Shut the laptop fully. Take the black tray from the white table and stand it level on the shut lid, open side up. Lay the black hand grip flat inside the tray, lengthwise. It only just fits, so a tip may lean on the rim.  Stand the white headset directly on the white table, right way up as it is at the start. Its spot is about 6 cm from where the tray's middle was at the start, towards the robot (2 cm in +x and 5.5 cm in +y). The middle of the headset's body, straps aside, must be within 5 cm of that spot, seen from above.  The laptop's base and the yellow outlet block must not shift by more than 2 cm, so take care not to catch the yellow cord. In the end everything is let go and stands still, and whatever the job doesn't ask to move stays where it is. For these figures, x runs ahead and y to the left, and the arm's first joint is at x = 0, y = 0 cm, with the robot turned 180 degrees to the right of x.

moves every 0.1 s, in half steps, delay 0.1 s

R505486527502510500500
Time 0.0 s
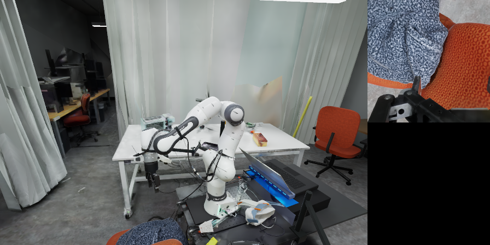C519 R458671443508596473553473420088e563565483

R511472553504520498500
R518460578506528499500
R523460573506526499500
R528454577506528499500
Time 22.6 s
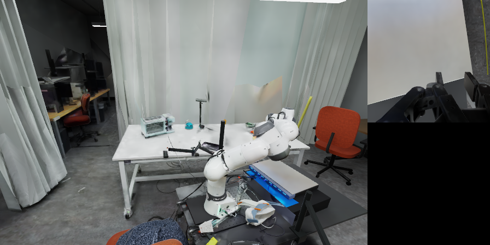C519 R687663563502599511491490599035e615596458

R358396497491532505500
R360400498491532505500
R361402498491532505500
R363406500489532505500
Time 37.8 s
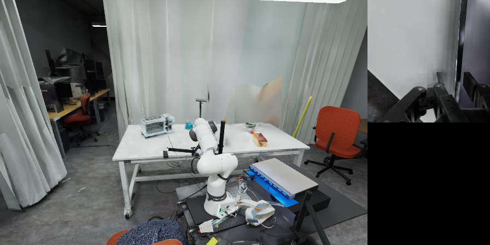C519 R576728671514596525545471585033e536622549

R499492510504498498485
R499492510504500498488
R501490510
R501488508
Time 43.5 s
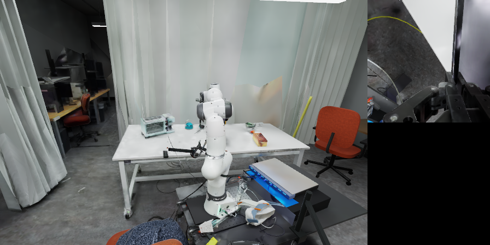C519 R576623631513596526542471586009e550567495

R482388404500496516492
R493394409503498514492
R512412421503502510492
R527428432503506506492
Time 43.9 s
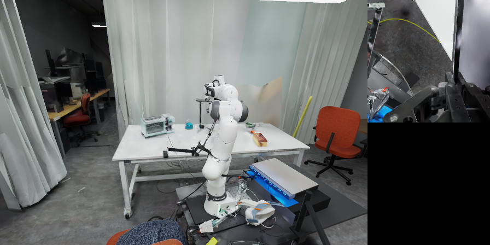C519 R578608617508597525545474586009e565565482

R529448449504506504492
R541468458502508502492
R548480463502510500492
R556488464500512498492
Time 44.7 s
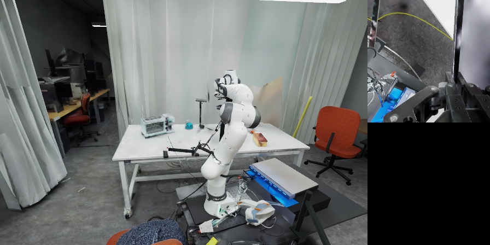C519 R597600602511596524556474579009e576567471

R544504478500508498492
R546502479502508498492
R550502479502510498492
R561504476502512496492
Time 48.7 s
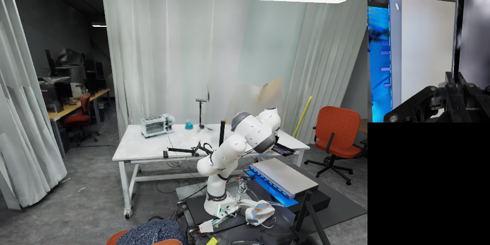C519 R670660541526596512587472541009e581577438

R534560481502504496492
R536564482503504494492
R543570476503504494492
R536558486501502494492
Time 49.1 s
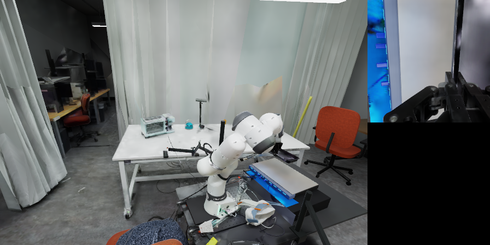C519 R674669534526596511588472538009e582577438

R531564493501502494492
R530570501
R532580501501500494492
R526564505
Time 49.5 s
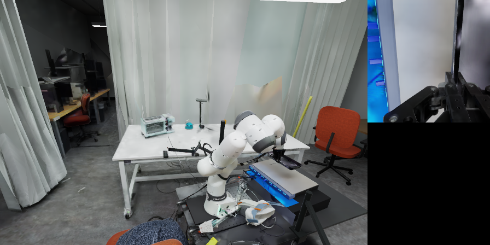C519 R678680529526596511589472536009e585577441

R525562507
R525558511503500494492
R525558513503500492492
R523550512503498492492
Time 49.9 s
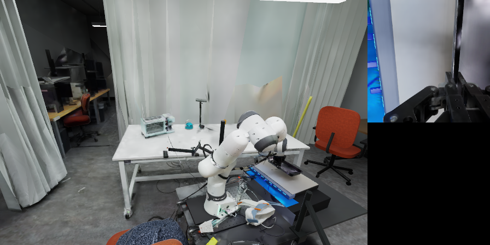C519 R680693528526596510590472535009e590579445

R523534514503498492492
R523524514503498492492
R522516516503498492492
R522510518503498492492
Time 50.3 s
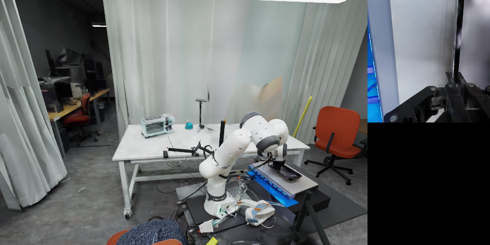C519 R681700527526596510589472535009e594580447

R520506520505498494492
R520504520505498494492
R520504520505498494492
R522506520507498493492
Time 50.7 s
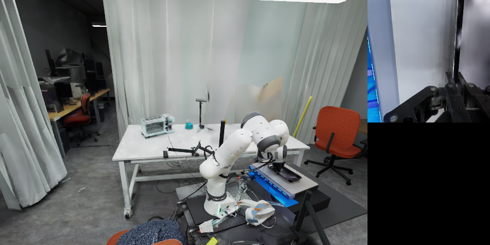C519 R681703527526596508589473536009e596581448

R520502522507498493492
R518498522507498495492
R516494520506498497492
R516492520506498497492
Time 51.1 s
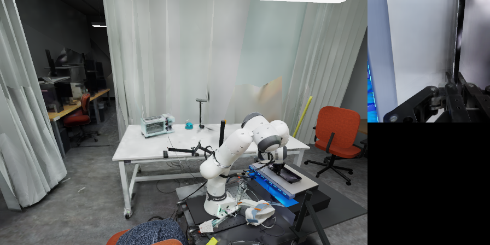C519 R682705527527596509589472535009e597581449

R516492520506498497492
R514492520506498497492
R514492518504498496492
R511494513
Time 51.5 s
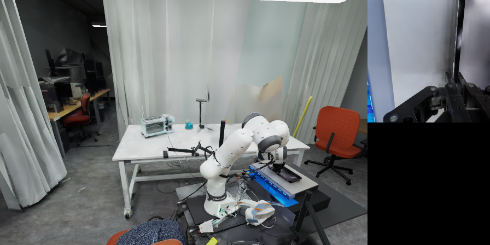C519 R683704528528595510589470535009e597581449

R507494507
R502496502
hold
hold
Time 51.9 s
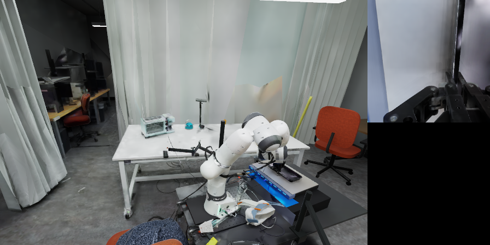C519 R684704530529595511588469535009e597581450

hold
hold
hold
hold
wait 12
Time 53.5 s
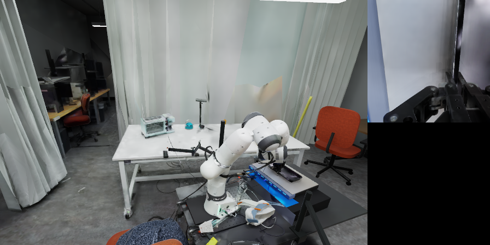C519 R683704529529595511588469535009e597581450

hold
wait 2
R500500502502500500524
R500500502500500500524
R500500500500500500522
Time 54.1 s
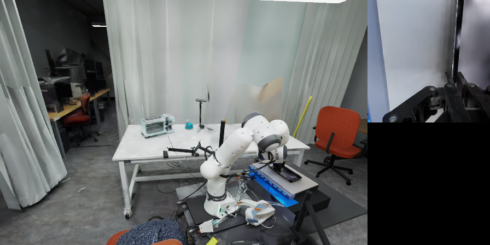C519 R684704529529595511588469535015e597581450

R500502500500500502513
hold
hold
hold
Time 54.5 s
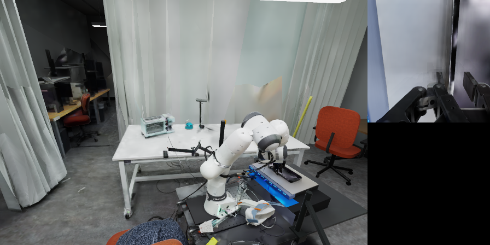C519 R684703529529595511588469535033e596581450

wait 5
R487458493
R475414485
R473380465498498502500
R476368439494496499500
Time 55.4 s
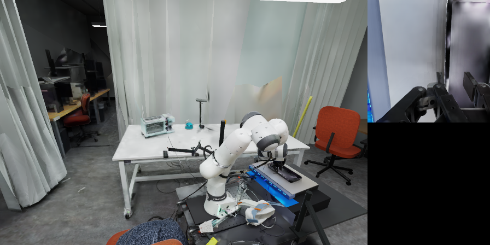C519 R682693530527595515589470534033e591579447

R468406416490490501500
R459444407491484505500
R454476415493482507500
R446494420499478512500
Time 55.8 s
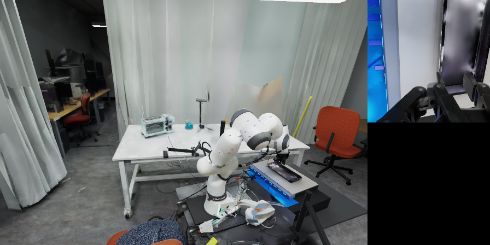C519 R679679517526596511587472541033e577575439

R441502426503476512500
R437506425505474515500
R449506447505480511500
R447506446505480511500
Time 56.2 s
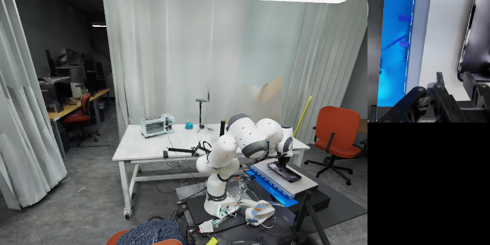C519 R672679505519597513583477551033e570579428

R445506444503478510500
R441506432501474512500
R451506447503480508500
R451506445503480510500
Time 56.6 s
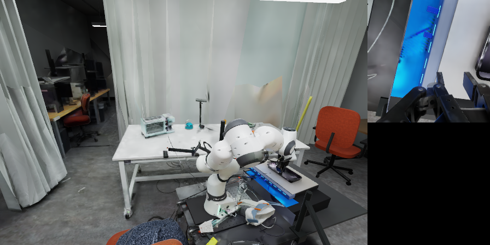C519 R667679496513598514578481559033e564583420

R446506440503478510500
R441508432501476512500
R453506447501482508500
R454506443503482508500
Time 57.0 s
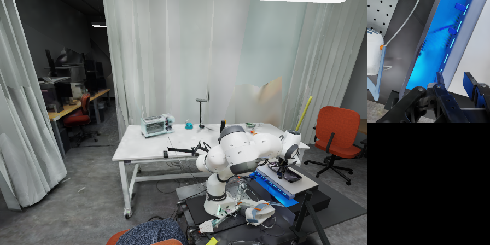C519 R659680485506599516571485568033e556589413

R450508439501480510500
R443508428501476512500
R455506445501482510500
R454506443501482508500
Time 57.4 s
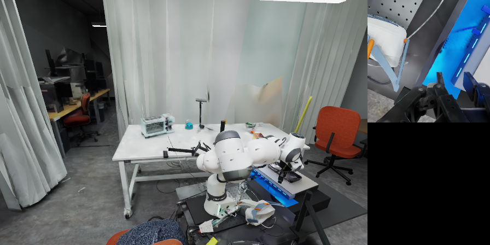C519 R653680475499599517564488576033e549593409

R452508439499480510500
R445510428499476512500
R456508443499482508500
R456508441499482508500
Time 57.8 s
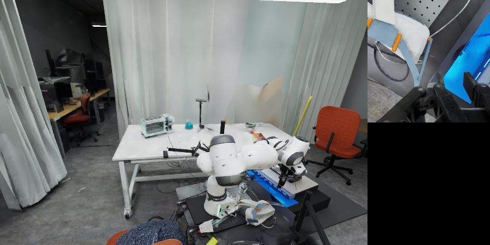C519 R647681466494598516557490582033e543596407

R452510437499480510500
R445514428499478512500
R458512443497484510500
R458514439497484510506
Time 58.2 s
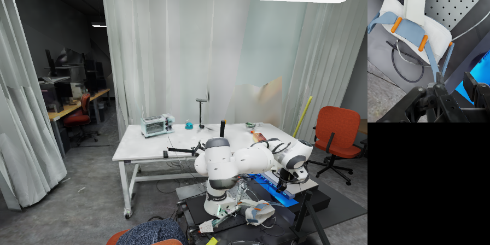C519 R639681456487598516547492588033e536599406

R454518435497480510506
R447524426497476512500
R462522438497482508500
R461526434495482510509
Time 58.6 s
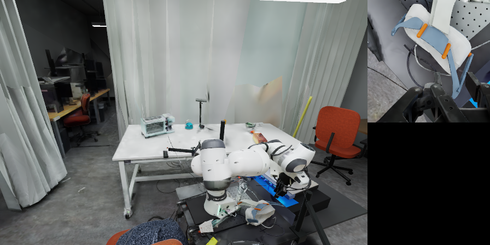C519 R631683448480597515536493593039e531600406

R455532429493480509509
R448536418493476511506
R461532432493484507500
R459536431493482507510
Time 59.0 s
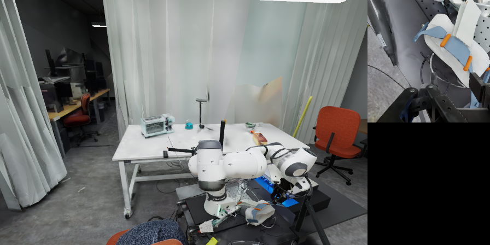C519 R625685441474596513527494596048e527601407

R453538429491480509510
R444544422491476511506
R456538437491482507500
R454540435493482507509e477526494
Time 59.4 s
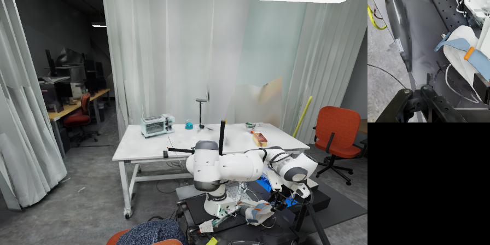C519 R617688431467594509516496599058e523603407

R449542432491478509509e475530493
R441546426491476509508
R458540441493482507500
R455548447493484505507
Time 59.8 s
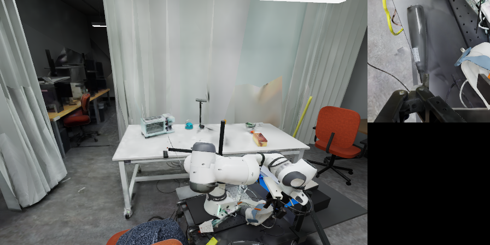C519 R610692424462592505506497600067e519605408

R453558447493484505507
R449566445491484505505
R448578454491488505500e466540497
R449588465492492503500e466544497
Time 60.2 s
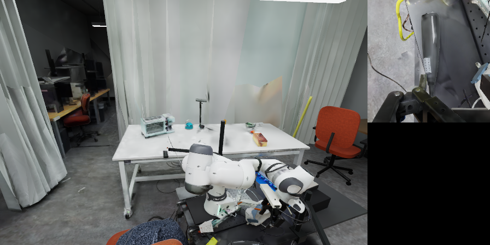C519 R601699417458591501497497600074e515608408

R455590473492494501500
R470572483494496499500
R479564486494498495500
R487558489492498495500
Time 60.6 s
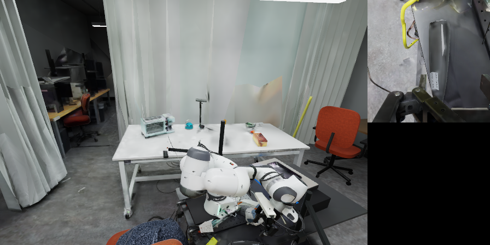C519 R594709415455590500494497600074e511612408

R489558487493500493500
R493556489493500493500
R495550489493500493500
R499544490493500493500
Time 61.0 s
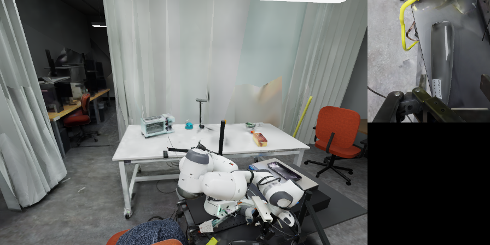C519 R592714414455589500494497600074e510614408

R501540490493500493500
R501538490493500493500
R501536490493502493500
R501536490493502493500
